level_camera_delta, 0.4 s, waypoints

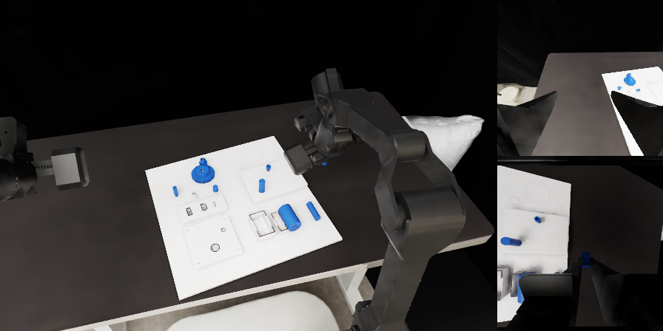R 172 588 591, 4 91 42, 89 -22 39, 9. L -356 440 403, -18 68 71, 97 1 23, 85. Camera 708, 0 72 69, 100 0 0

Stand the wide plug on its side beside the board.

R541578421436495474492 L500500500500500500501
